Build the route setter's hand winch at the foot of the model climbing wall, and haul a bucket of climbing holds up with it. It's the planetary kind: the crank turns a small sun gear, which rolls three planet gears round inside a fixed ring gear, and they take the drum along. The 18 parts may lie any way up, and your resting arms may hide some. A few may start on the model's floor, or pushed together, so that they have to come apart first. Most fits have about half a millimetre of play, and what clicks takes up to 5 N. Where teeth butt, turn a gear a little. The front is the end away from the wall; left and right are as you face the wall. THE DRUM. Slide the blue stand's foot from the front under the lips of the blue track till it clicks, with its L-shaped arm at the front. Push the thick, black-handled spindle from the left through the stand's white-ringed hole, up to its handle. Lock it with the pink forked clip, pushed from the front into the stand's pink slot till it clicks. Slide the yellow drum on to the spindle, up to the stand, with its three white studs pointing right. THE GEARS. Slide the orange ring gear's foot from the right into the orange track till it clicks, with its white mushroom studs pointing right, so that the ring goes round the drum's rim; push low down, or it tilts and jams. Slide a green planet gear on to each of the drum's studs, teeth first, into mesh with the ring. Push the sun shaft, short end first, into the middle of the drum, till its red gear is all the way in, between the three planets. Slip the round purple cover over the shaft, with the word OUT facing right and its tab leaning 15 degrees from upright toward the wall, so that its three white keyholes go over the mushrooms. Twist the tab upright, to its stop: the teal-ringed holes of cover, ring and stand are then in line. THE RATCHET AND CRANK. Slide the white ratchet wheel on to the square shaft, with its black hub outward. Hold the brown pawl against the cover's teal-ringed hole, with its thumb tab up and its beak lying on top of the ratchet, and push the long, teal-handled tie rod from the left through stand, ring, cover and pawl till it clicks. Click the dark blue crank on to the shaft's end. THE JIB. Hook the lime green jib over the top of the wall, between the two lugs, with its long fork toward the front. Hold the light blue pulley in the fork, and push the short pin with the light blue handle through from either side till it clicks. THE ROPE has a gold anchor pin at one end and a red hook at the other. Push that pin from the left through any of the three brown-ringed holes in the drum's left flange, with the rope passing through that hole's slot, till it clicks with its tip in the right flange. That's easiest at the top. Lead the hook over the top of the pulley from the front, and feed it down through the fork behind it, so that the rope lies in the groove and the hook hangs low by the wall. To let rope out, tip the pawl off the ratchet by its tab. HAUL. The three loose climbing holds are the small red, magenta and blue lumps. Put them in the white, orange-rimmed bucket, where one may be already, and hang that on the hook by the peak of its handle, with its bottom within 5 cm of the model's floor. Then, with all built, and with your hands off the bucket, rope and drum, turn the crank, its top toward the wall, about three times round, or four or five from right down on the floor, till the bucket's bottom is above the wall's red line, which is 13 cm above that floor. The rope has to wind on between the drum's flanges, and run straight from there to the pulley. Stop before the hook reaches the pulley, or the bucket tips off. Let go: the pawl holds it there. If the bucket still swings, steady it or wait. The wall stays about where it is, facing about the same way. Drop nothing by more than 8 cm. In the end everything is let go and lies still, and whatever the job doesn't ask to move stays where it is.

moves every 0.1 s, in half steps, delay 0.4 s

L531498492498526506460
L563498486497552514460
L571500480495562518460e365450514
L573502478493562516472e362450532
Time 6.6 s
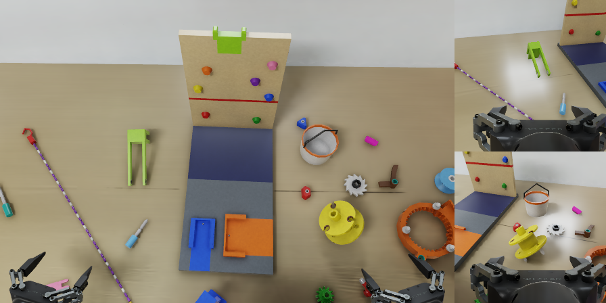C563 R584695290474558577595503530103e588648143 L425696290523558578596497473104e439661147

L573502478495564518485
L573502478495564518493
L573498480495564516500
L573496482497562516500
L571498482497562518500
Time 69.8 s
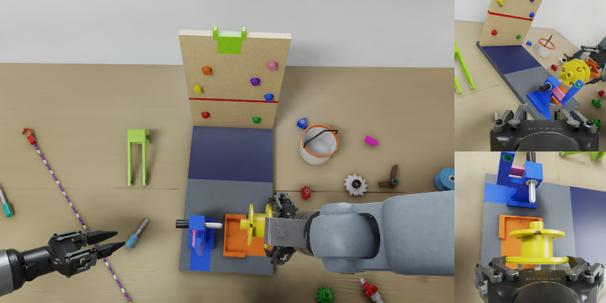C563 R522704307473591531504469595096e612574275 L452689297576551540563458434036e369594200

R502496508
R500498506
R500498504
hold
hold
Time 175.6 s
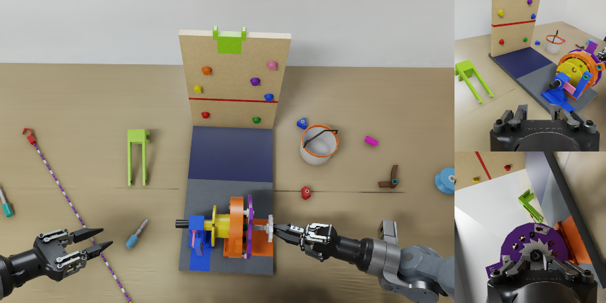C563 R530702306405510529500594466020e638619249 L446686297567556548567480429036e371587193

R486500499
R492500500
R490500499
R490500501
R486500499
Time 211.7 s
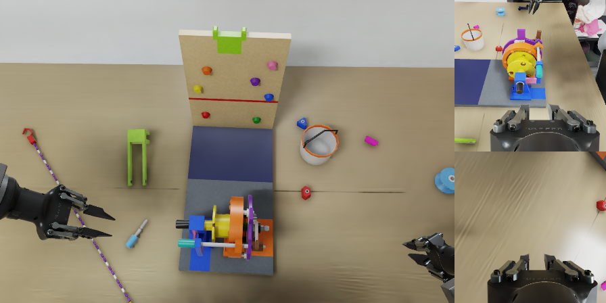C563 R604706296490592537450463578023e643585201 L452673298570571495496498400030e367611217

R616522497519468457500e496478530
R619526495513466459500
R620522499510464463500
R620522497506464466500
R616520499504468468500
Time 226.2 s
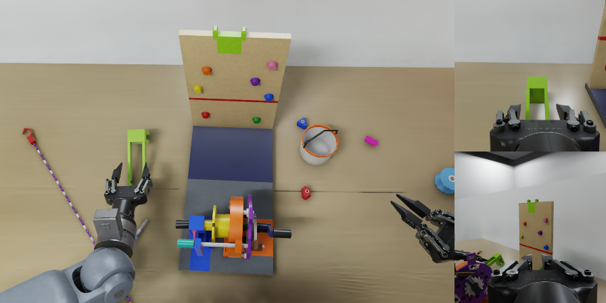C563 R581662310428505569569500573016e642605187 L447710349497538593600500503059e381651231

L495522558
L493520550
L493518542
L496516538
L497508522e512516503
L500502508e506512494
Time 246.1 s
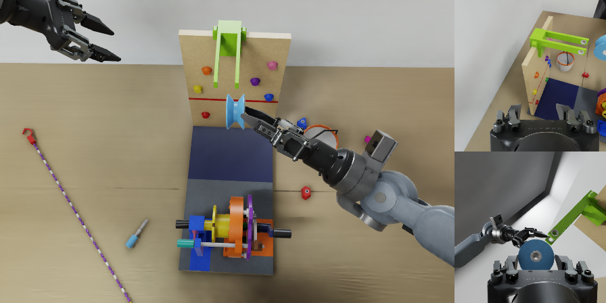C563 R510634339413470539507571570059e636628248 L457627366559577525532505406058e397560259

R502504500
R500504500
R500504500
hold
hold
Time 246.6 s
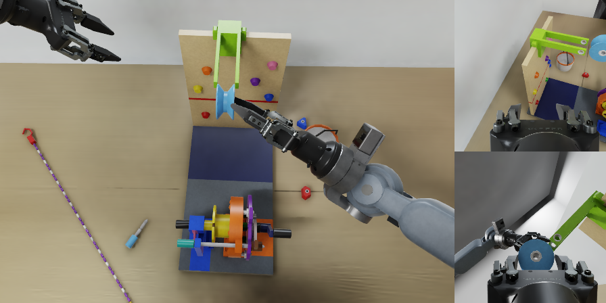C563 R507632342414466538504571571059e633632252 L457627366559577525532505406058e397560259

hold
R498504502502502500490
R496506504504502500490
R498504506
R501502510
R501500510
R499498510
R499494512
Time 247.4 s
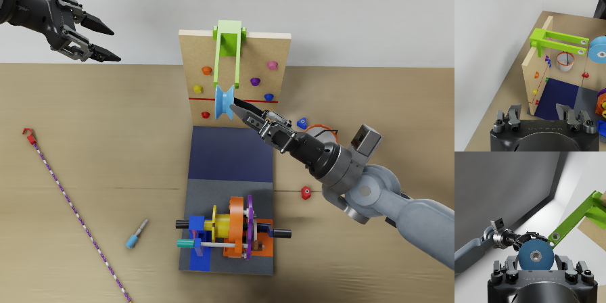C563 R506633342414466539504570571059e632633252 L457627366559577525532505406058e397560259

R501494512
R501494510
R501496512
R501496514
R501496514
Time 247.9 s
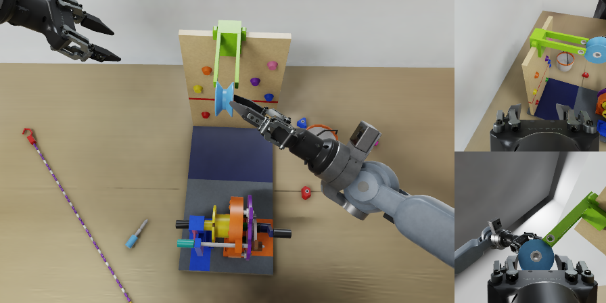C563 R506633345414466539505570571059e631634254 L457627366559577525532505406058e397560259

R501494510
R501494510
R501494512
R501496512
R502496508
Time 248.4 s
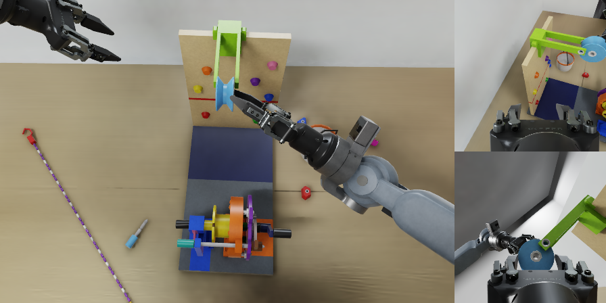C563 R506634347414466539505570571059e630634255 L457627366559577525532505406058e397560259

R501496510
R501494512
R501494514
R501494510
R501494510e494510504
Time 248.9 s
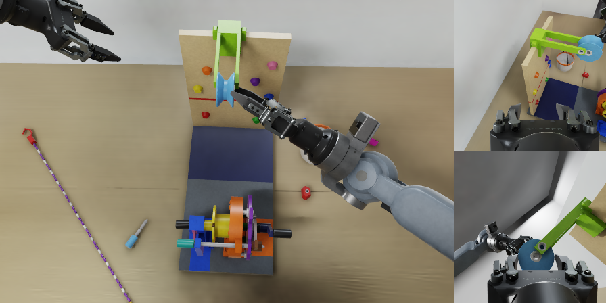C563 R506634350414466539505570571059e629635256 L457627366559577525532505406058e397560259

R501494512e492512504
R501500514
R501502510
hold
hold
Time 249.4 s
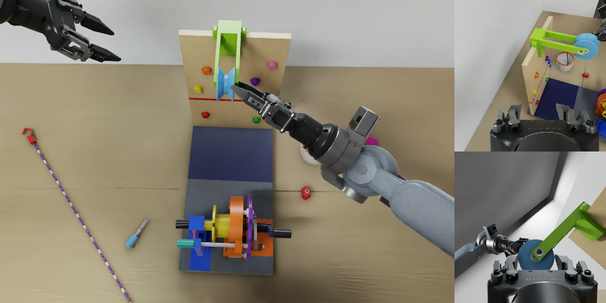C563 R507632353414465539504570572059e628635257 L457627366559577525532505406058e397560259

hold
hold
R500494500
R500492498
R500494498
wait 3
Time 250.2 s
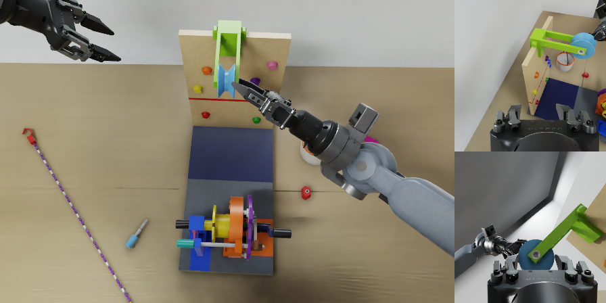C563 R507633354414466539504570572059e628636258 L457627366559577525532505406058e396560259

L495528478498492502473
L491556453496486504473
L490584427492482504481
L493594417492480506494
L497596410492482504500e444538437
L499594410492482504500e449542443
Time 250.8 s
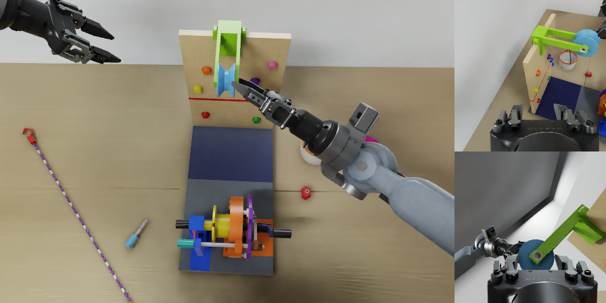C563 R507632354414466539504570572059e628636258 L456630365557577527537506407044e394560256

L497596414492482504500
L499594412492482504500
L495596412492480504500
L497594414492480504500e474534458
L499594414492480504500e480528465
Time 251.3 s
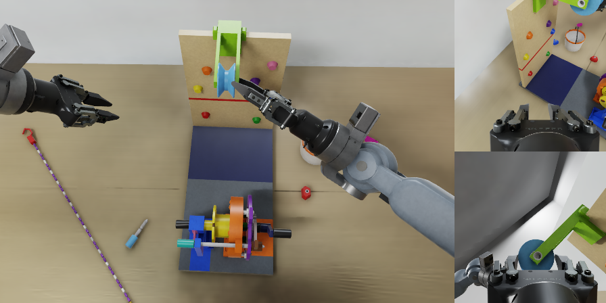C563 R507632354414466539504570572059e628636258 L451656344546582534556503417032e380569239

L497592416492480504500
L495594414492480504500
L495594414492480504500
L497594414492480504500e491530483
L497594414490480503500e496514496
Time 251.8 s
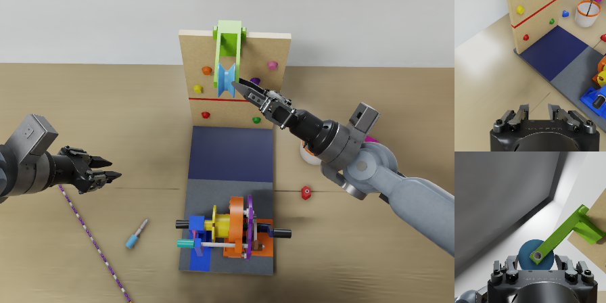C563 R507632354414466539504570572059e628636258 L448678327536585538570501429032e373578229

L493594413490480503500
L495596414492480504500
L499558444494488502500e499510512
L505518476e503492512
hold
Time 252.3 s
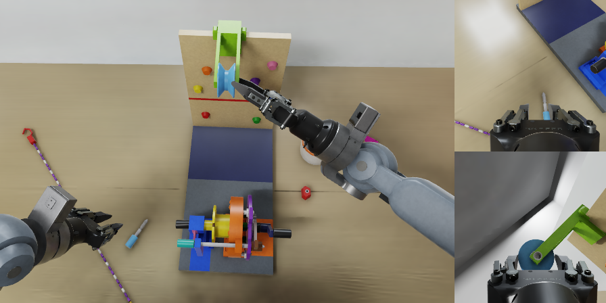C563 R507632354414466539504570572059e628636258 L445702307524589539583501445032e370588224

hold
hold
hold
L506526508
L511550519
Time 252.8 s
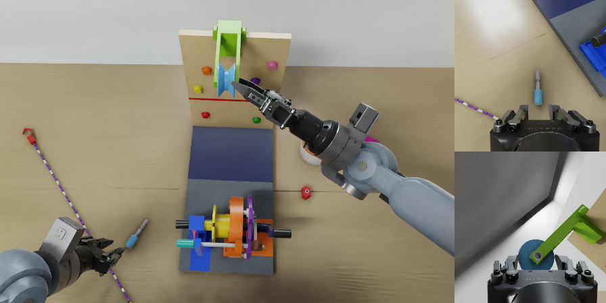C563 R507632354414466539504570572059e628636258 L445711298521590538587500451032e369591226

L509556517
L507550514
L505542514
L503536512
L502520506
L500506502
L500500500500500500469
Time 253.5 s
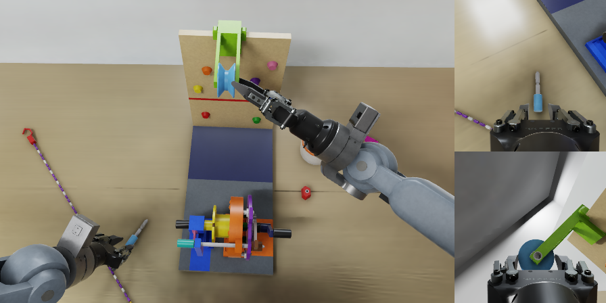C563 R507632354414466539504570572059e628636258 L448721302521590538587500451032e373591241

L500500500500500500469
L500500500500500500480
L500500500500500500487
L500500500500500500487
L500500500500500500487
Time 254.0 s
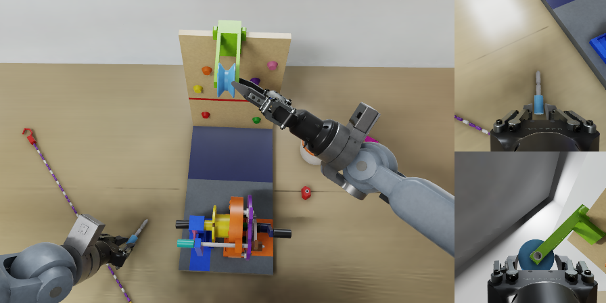C563 R507632354414466539504570572059e628636258 L448725304521590537587500451018e375591246

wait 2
L500476500
L500452500
L504436502e476502432
L504436500e476508430
L506460502
L506486502
hold
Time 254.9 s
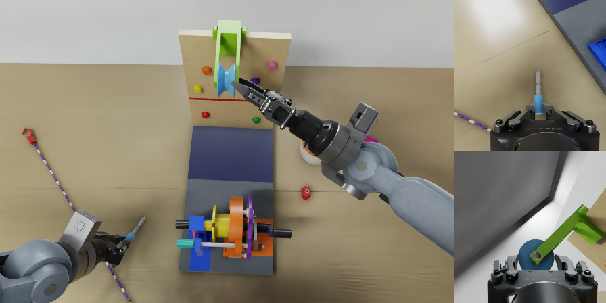C563 R507632354415466539504570572059e628636258 L447718303520591537587501451014e373590241

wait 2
L513468519508512504490
L524436541518524507490
L536408562525534510490
L538398566527538512490
L540392571529540512490
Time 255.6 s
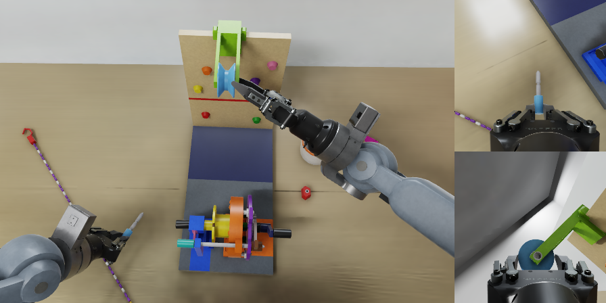C563 R507632354415466539504570572059e628636258 L448711305521590538586502448014e371590234

L538394570529540512490e520440507
L536394572531538512490e525434510
L532394574531538512490
L534396570529538512490
L534394574529538512490
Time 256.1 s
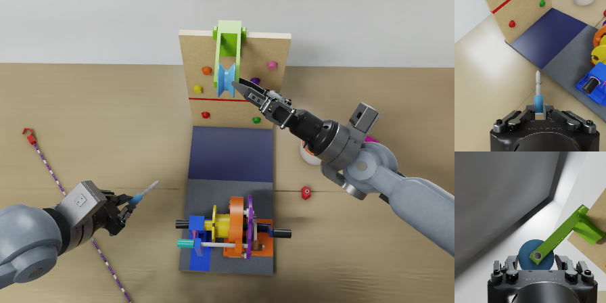C563 R507632354415466539504570572059e628636258 L457688319527583549565522427014e373582234

L534394574529538512490
L531392576531536514490
L530396572529536512490
L530400568527536512490e511492517
L522412563525528510490e507500518
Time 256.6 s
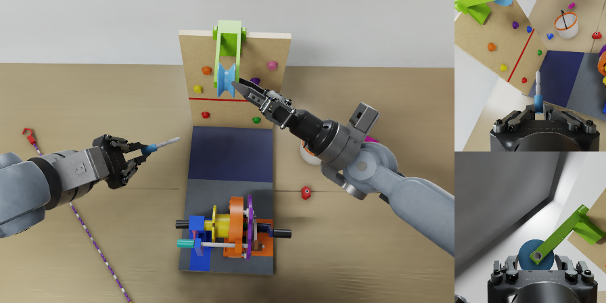C563 R507632354415466539504570572059e628636258 L468662337539572558532548418014e379568236

L523422555522524505490
L512460531512514505490
L499486514
hold
hold
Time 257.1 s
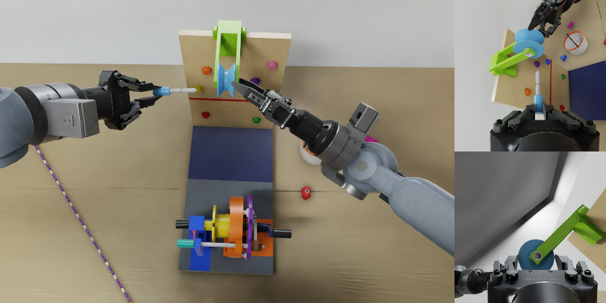C563 R507632354415466539504570572059e628636258 L477636354553561559499570429014e384563239

hold
L510504499
L518506497
L526504496
L528500496
L518500497
L508500498
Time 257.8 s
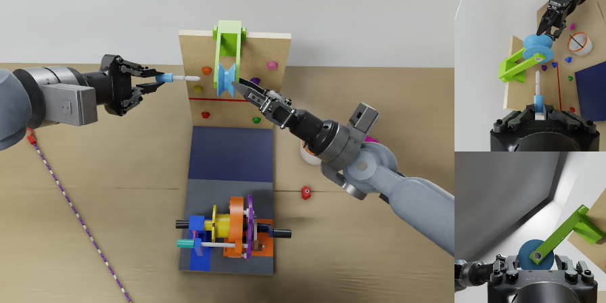C563 R507632354415466539504570572059e628636258 L478634355553560560497572430014e385561241

hold
hold
hold
L502498500
L504496498
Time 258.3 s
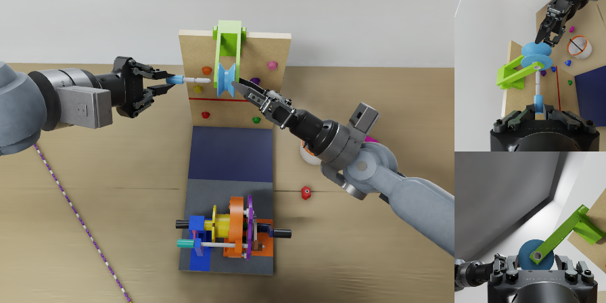C563 R507632354415466539504570572059e628636258 L482634355553560560497572430014e387560243

L508498498
L510498499
L510498501
L508500500
L510500499
L512500499
L512498497
L512500499
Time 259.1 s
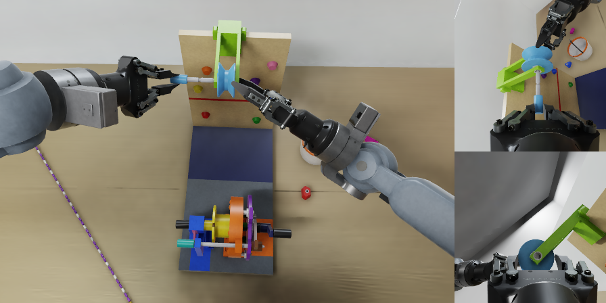C563 R507632354415466539504570572059e628636258 L484634355553560560497572430014e388559244

L514500499
L514502499
L508502498
hold
hold
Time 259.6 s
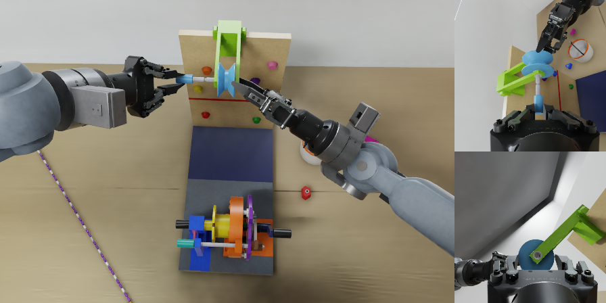C563 R507632354415466539505570572059e628636258 L487634355553560560497572430014e389558245

hold
R498500500500500502514
R498500500500500502508
R500500500500500500506
hold
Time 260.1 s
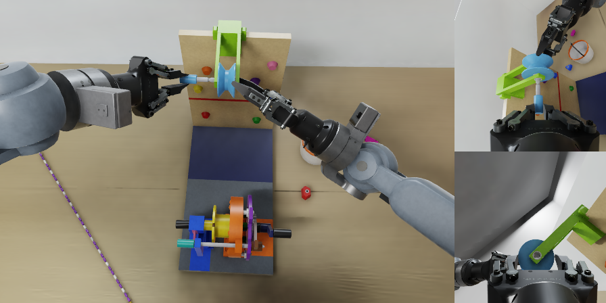C563 R507632354415466539505570571059e628636258 L488634355553560560497572430014e390558246

hold
hold
L504498500
L510498499
L512498499
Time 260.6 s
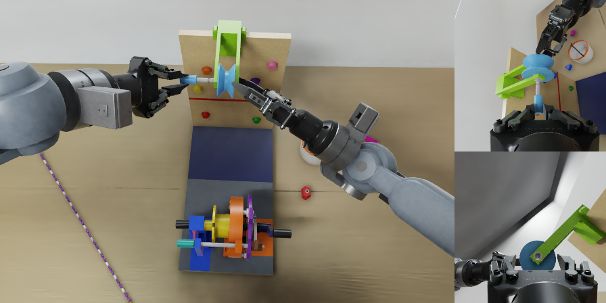C563 R507632354415465539504570572067e628636258 L488634355553560560497572430014e390558246

L512500499
L514500499
L514500499
L514500499
L514500499
L514500499
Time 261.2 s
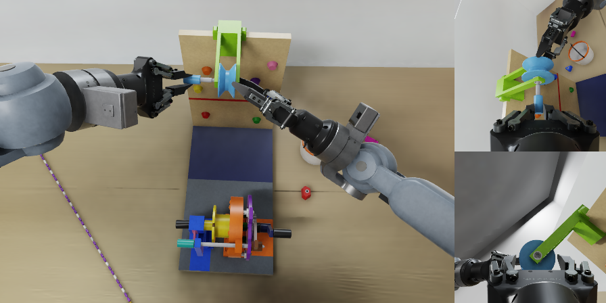C563 R507632354415465539504570572067e628636258 L490634355553560560498572430014e391557247

L518498497
L500500500500500500490
hold
hold
hold
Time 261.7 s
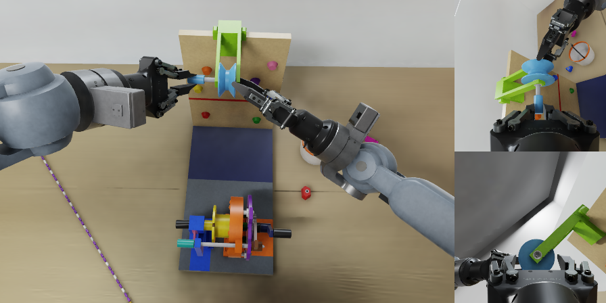C563 R507632354415465539504570572067e628636258 L491634355552561560498571430015e392557248

hold
L500498500
L496498500
L500498498
L506496496
L510496497
L514496497
L516498497
L520498497
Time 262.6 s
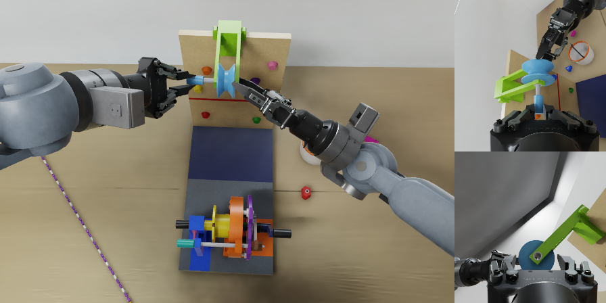C563 R507632354415465539504570572067e628636258 L491635355552561560498571430014e392557248

L500500500500500500490
L500500500
L502498498
L504498498
L504498498
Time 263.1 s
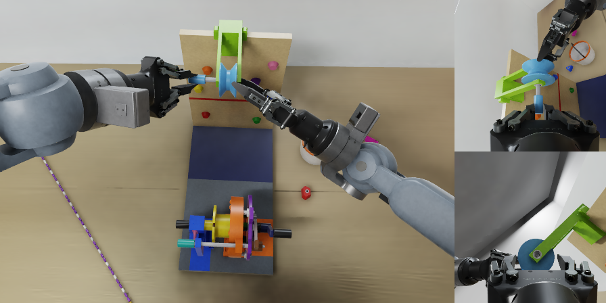C563 R507632354415465539504570572067e628636258 L492634355551561561498571430014e393556249

L500496498
L494496498
L500496498
L508498496
L512498497
L514498497
L516498497
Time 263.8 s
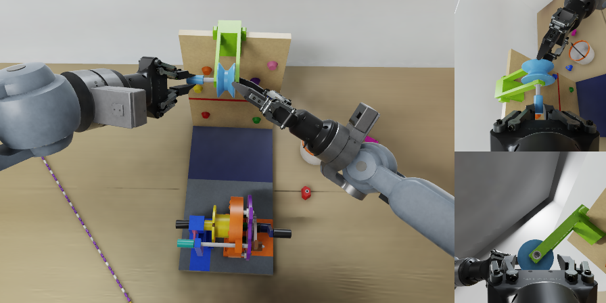C563 R507632354415465539504570572067e628636258 L491634355551561561498571430014e392556248

L516498497
L516498497
L516498497
L518496497
L500500500500500500490
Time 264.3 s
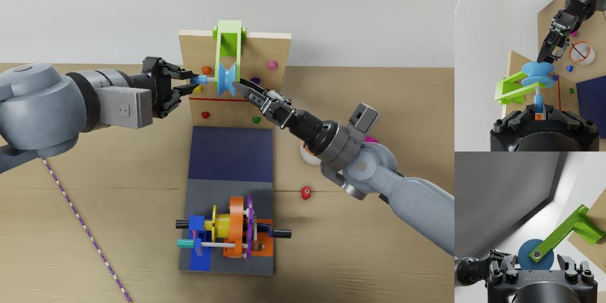C563 R507632354415465539504570572067e628636258 L493634355550561561499571430014e393556249

L500500500
L502498498
hold
hold
L498498498
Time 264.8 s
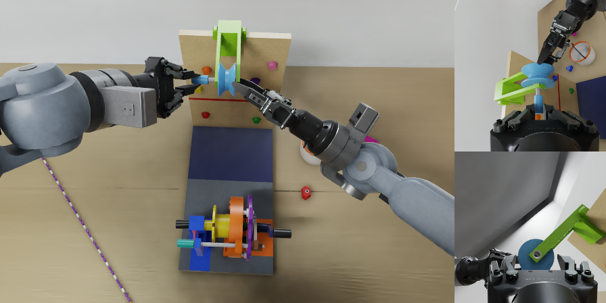C563 R507632354415465539504570572067e628636258 L493634355550562561499571429014e394555250

L494498498
L502498498
L514498497
L520496497
L520496497
L522496495
L500500500500500500490
L500500500
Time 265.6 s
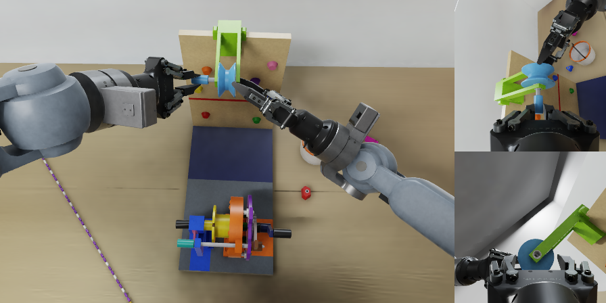C563 R507632354415465539504570572067e628636258 L493634355549562561499571429014e394555250

L504498500
L508496498
L508498498
L504496498
L498496498
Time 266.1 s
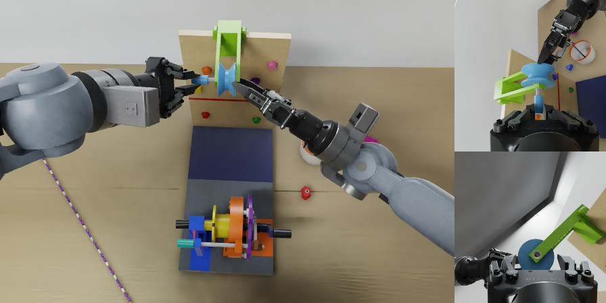C563 R507632354415465539504570572067e628636258 L493634355548562562500570429014e394555250

L496496496
L502496496
L500500500
hold
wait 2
L502498500
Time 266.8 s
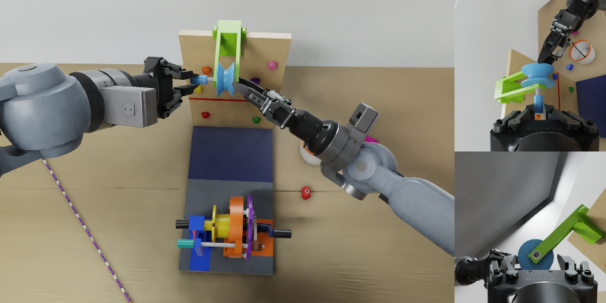C563 R507632354415465539504570572067e628636258 L493634355549562562500571429014e394555249

L504498498
L508500498
L512500499
L514500499
L518498497
L500500500
L500500500500500500490
hold
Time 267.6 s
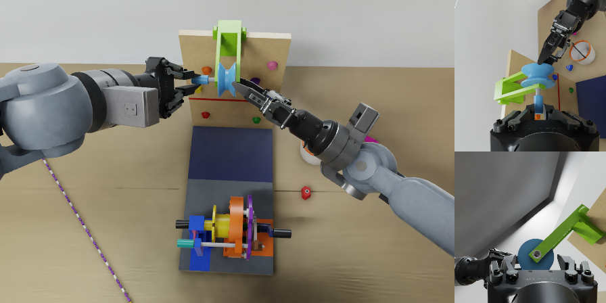C563 R507632354415465539504570572067e628636258 L493634355548562562500570429014e394555250

hold
hold
hold
L502498500500498504490
L500496498502496506490
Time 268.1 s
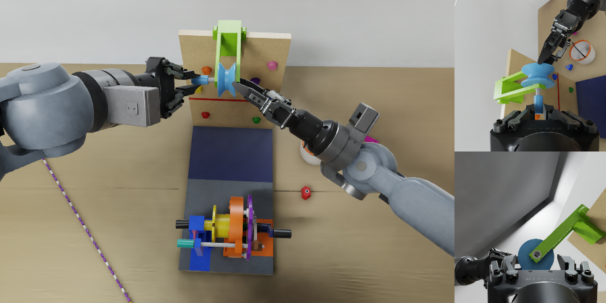C563 R507632354415465539504570572067e628636258 L493634355548563562500570429014e395554250

L500496498502496508490
L500496498500496508490
L502494500
L502496500
hold
hold
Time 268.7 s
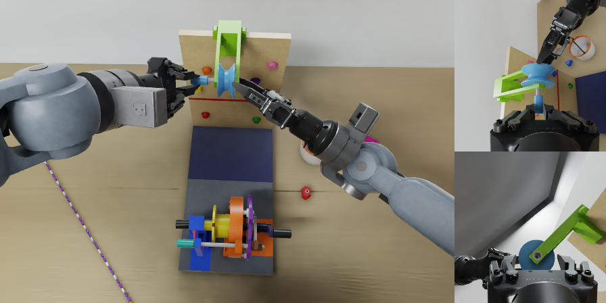C563 R507632354415465539504570572067e628636258 L493634354544565563499570429014e396553250

L502498498
L504498498
L506498498
L508498498
L512498499
L514500499
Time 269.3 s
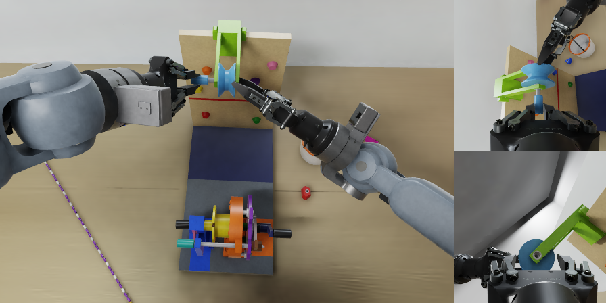C563 R507632354415465539504570572067e628636258 L493634354542565563498570429014e398551250

L514500499
L512500499
L512498499
L512498499
L508500498
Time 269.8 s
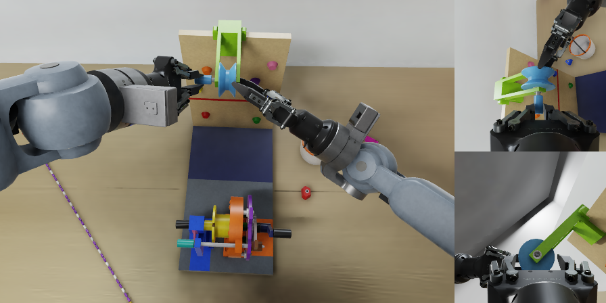C563 R507632354415465539504570572067e628636258 L495634354542565563498570429014e399551251

L506500498
L506500498
L506498498
L506498498
L506500498
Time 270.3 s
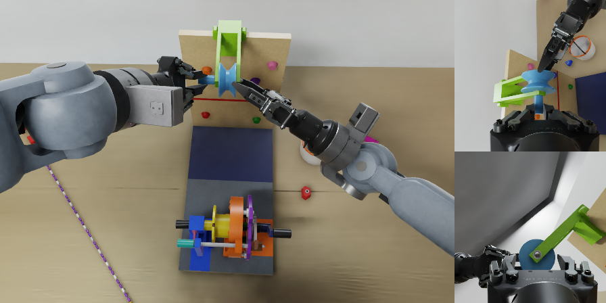C563 R507632354415465539504570572067e628636258 L496634354542565563499570429014e400551252

L506500498
L506498498
R500500500500500500516 L506498498502500498516
R500500500500500500516 L506500498502500498516
R500500500500500500511 L504500498500502500513
L496502502
R504502498 L486488495
R508504496 L481480483
R521510489 L470470462498498498500
R529514484 L463470446496500496500
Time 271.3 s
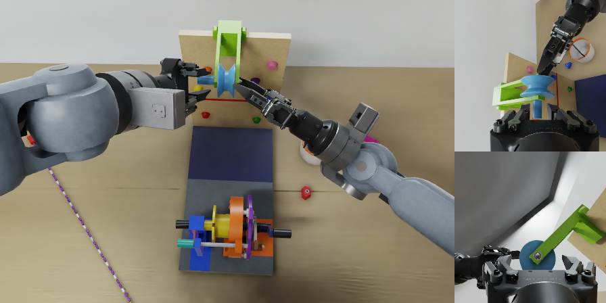C563 R507632354415465539504570572081e628636257 L497634353543565563498570429028e399551251

R543522477500500498500 L462506438489500489500
R552528469500500496500 L464546434481500485500
R558536463501502484500 L459576421475498480500
R557540459504502474500 L455582413473498478500
R563542454506504468500e540458428 L454590405471494478500
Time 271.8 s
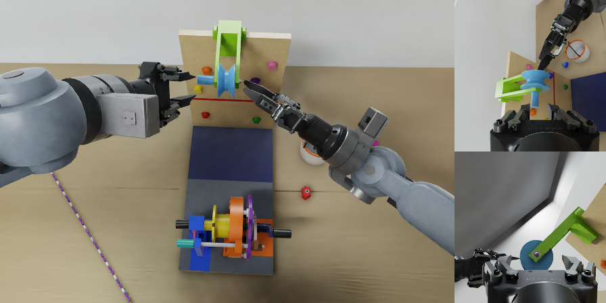C563 R512634352415465539505569572081e631634254 L491629345544565562501568427029e392553241

R567546448506504464500e539452420 L455586407473490478500e427644421
R571548444506504464500 L459582409477490481500e437672412
R571548446506504464500 L463576416479488481500
R571550446504504462500 L467568422479488485500
R571548446504504462500 L476558428481488485500e530720402
